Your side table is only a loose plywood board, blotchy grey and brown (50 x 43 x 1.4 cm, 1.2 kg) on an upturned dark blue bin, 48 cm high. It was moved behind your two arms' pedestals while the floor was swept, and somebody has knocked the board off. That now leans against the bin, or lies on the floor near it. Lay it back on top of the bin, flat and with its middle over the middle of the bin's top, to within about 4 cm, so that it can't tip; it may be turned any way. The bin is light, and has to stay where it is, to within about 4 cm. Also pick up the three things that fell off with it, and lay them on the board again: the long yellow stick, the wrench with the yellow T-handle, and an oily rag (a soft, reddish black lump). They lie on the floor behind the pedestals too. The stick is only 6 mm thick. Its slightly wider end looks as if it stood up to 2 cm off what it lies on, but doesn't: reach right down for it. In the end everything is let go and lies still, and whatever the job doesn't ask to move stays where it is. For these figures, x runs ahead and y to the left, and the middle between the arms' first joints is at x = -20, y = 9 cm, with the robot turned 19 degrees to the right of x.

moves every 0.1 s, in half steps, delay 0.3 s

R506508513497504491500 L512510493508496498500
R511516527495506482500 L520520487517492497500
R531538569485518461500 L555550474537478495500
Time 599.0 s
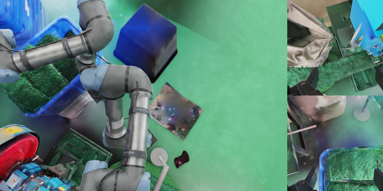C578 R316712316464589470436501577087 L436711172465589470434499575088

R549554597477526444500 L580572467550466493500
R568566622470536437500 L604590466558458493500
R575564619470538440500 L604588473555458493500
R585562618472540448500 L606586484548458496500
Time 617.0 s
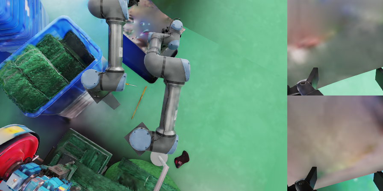C578 R481862534515599506408516466088 L551861433485599494592516535088

R512522493 L485510516
R510512492 L486498514
R511510491 L486496514
R511506491 L486494514
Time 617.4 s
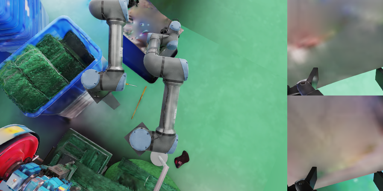C578 R480868536515599506408516466088 L550867435485599493592516534088

R511504491 L487492513
R511504491 L487492513
R511504491 L487492513
R513504492 L486492514
R513504492 L486492514
R513504492 L486492514
R511504491 L487492513
R511506491 L487492513
R511506491 L487492513
R513504492 L487490513
R505502496 L494494508502500501500
R498500503 L501496503
R494496506 L504494498
R491494511 L510492492
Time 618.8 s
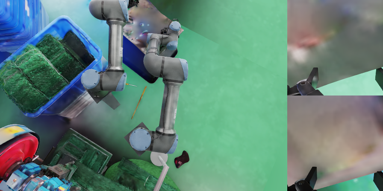C578 R480868536515599506408516465088 L550868435485599494592516534088

R492474509 L510468492
R493454510 L509448497
R497428505 L506422499
R496412507 L506410499
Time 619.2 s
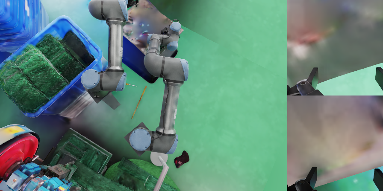C578 R478868537516599505408516466087 L550868434484599494592517534088

R516412458499506502500 L516434458496508502500
R535424411498512503500 L529466416491514503500
R553452362495516504500 L537514378487520506500
R555472356495516504500 L536534377488520507500
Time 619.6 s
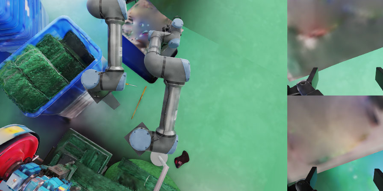C578 R478856537516599504407516466087 L552855433484599494592517534088

R553490348496516502500 L536554373488520507500
R552492350498518503500 L535554375489520505500
R553494348499518502500 L535556375491520503500
R553494348499516502500 L534556373492520504500
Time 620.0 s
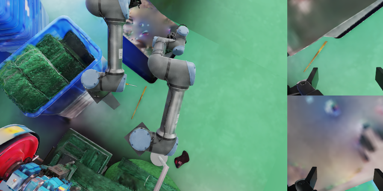C578 R486848514514599500404513474087 L558858412480597488595523522088

R551496347500516500500 L534558373492520504500
R550498348502516501500 L534556373491520503500
R550500348502518501500 L534558373492522502500
R550500348502516501500 L534564369492522502500
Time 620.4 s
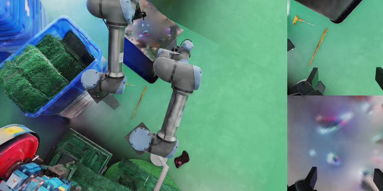C578 R495848486512599498402512484087 L564869388475596485596526508088

R550502346500518500500 L533566366492522502500
R550504346501518498500 L532566368492520502500
R547510346501518498465 L531566367492522502500
R547512346503518499465 L530566364493522500500
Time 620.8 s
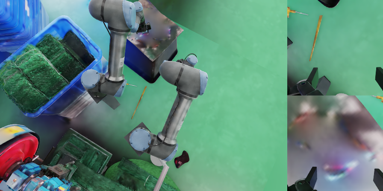C578 R503848462512599497401511494087 L569879368472595484596528496088

R542520350503518499466 L531568360493524500500
R536526351502518501482 L530568357493522500500
R527538357500516500500 L531570355493524500500
R524550362499516502500 L528568356493524500500
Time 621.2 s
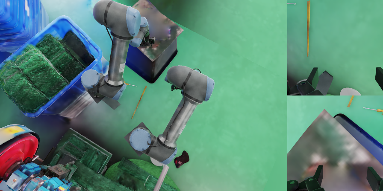C578 R512850430512599496401512506063 L576892341468593483594528479088

R515566373499514504500 L528568356494524498500
R509576381498514506500 L528568356494524498500
R499592394499512509500 L528568356495524497500
R494602400499512509500 L528568356493524496500
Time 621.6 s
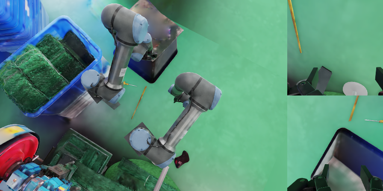C578 R518857405511599496402511517052 L581905315466593484590527464088

R487616407499512509500 L527568355494524494500
R484620412499510509500 L526568356494524494500
R478630418501510510500 L524570355496526492500
R475632421501508510500 L523570357496526492500
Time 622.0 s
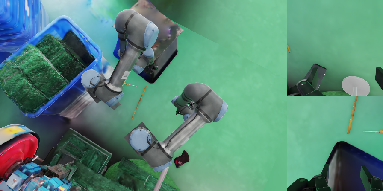C578 R518874385505600495403507524052 L586917288465593486583523450088

R469640427501508510500 L521570356496524492500
R467640430501508510500 L522570358496524492500
R462644434503508509500 L520570357495524489500
R461644436503508507500 L519570359495524489500
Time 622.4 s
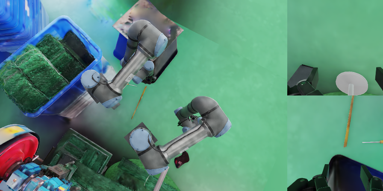C578 R514897371499600495405501530052 L591930262467594488575518437088

R460644437504506505500 L517570362495524489500
R462644439505506503500 L517570365497524491500
R460646440505506503500 L517570365496524488500
R459646442504506501500 L518568368497522486500
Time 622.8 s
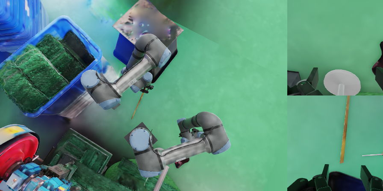C578 R507923359494600496406496535052 L594942236471595490566512425088

R457646445504506501500 L517572372497522486500
R457648445506506499500 L516574374497522486500
R460642455504504501500 L509578388498520489500
R463636458503504499500 L506580401497518491500
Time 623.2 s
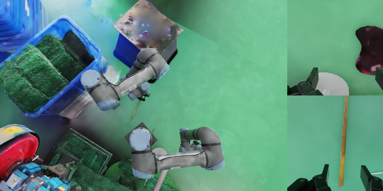C578 R500950348492600500408493538052 L597955212477597492554506416088

R472608474 L498574434499510494500
R481586482 L494564458498506496500
R490550493 L492542483
R495532497 L496528492
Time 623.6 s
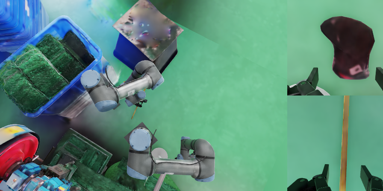C578 R493975340493600502409493540052 L599969192483598493544501410088

R497510498 L497510498
R498506499 L498504499
hold
hold
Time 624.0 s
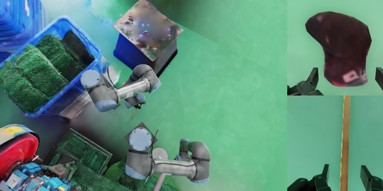C578 R491984339493600502409493541052 L598977189484598492543500409088

hold
R497504501501500498500 L502510501500504500500
R497506501499498497500 L501520503500506500500
R497510501 L498534503500506500500
R499512502498498496500 L493540500
R499514502 L494544498
R499514502 L492544497
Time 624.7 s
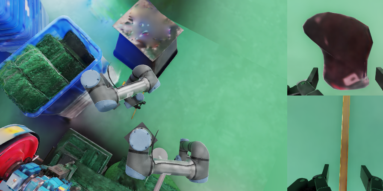C578 R491986339494600502409493540052 L598979189484598493540500409088

R500512500 L493536500
R498510499 L494528498
R500504500500500500460 L496514499500500500474
R500502500500500500460 L497508501500500500474
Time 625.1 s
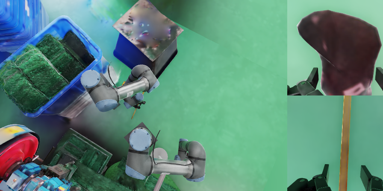C578 R491988339495600502408495540052 L597986188484598493540500408088

R500500500500500500460 L497502501500500500475
R500500500500500500464 L499496502500500500480
R500500500500500500479 L504502501500500500491
R500500500500500500488 L500500500500500500494
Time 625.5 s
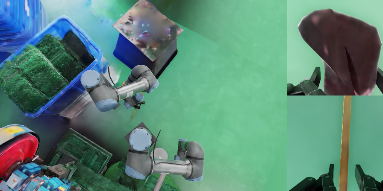C578 R490989339495600502408495540036 L597989188484598493540500408082

R500500500500500500488 L500500500
R500500500500500500488 L507498497
L511498498
L506498499
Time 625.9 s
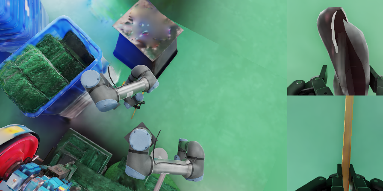C578 R490989339495600502408495540012 L596988189484598493540500408062

L506498499
L506498499
L504498501
hold
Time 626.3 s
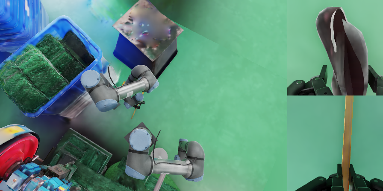C578 R490989339495600502408495540012 L597988188483598493540500408062

hold
hold
hold
hold
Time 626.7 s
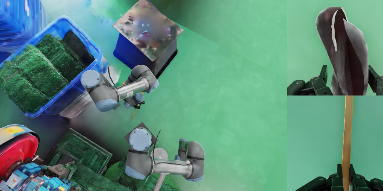C578 R490989339495600502408495540012 L598988188484598493540500408062

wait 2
R500498500 L496498499499500497460
R501496498 L493494500499500497460
L493496500501500498460
L498498499500500500460
L498500499500500500460
L498500499500500500460
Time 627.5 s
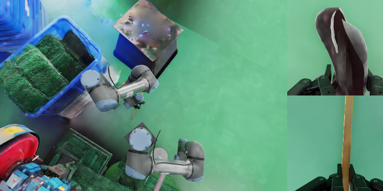C578 R490989339495600502408495540012 L597987188485599493540500408049

hold
hold
hold
hold
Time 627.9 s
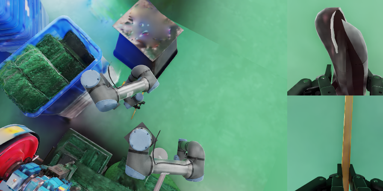C578 R490988339495600502408495540012 L596987188485599493540500408049

R500486500 L500486500
R500472500 L502472501
R500440500 L503440502
R503418499 L507418504
R517382507501504503490 L502396544498504503490
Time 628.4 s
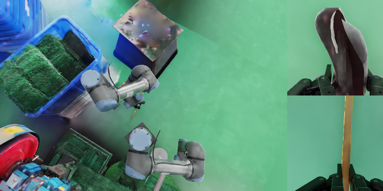C578 R491987339495600502408495540012 L597986188485599493540500408049

R532364514501508503490 L498392583497508508490
R545356523501512506490 L489398622497512512490
R546362525503512507490 L485408632498514511490
R546368528504514508490 L477418640495514511490
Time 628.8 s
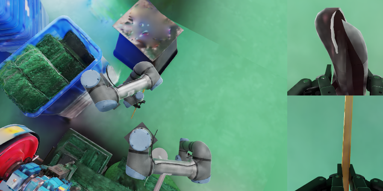C578 R492971339494600502409494541012 L597971193483598493539500408049

R543368529504514505490 L475418642493514510490
R543374533505514503490 L477418640493514510490
R543376536505512503490 L475418642496516509490
R542380542506510502490 L478420642496516509490
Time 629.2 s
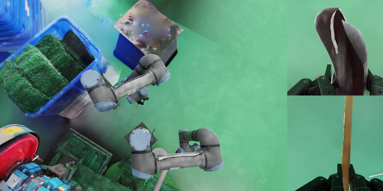C578 R500945344491599504413490548012 L594954216476597492531500405049

R542380545504510501490 L477422643496514509490
R541384551506508499490 L477420643496514507490
R541386554506508499490 L475420642496514507490
R537388556507506497490 L475422642496516507490
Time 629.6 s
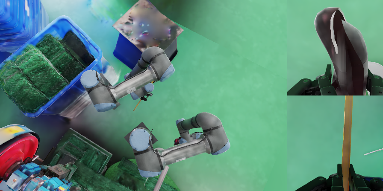C578 R508923351490599508417487554012 L590940242469595492522499402049

R537388556507508497490 L475422642496516507490
R536390558507506497490 L473422643495516504490
R537390560507506497490 L473422643495516504490
R533392563505504496490 L471422642496516502490
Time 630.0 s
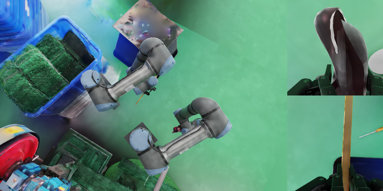C578 R515902360491599512419486557012 L586925268464593492513497401049

R533394563505506496490 L471422642496516502490
R528400566505504496490 L468422642496516502490
R525404567505502496490 L468422642496516502490
R517412572 L468422642497516501490
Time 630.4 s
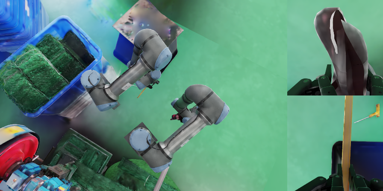C578 R521884370494599516421485560012 L581913291462592493504494400049

R514418574 L467422644496516499490
R506428581501496498490 L467424644496516499490
R503436586 L467422644496518499490
R496446596499492497490 L468422642497518498490
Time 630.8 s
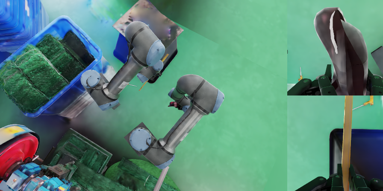C578 R526867382496598519422486560012 L576899316460592495494492401049

R493454601498492499490 L465422643497518498490
R486462608497488501490 L465424643497516498490
R482468610497488501490 L464424644497516498490
R478476617494486501490 L464426644498518496490
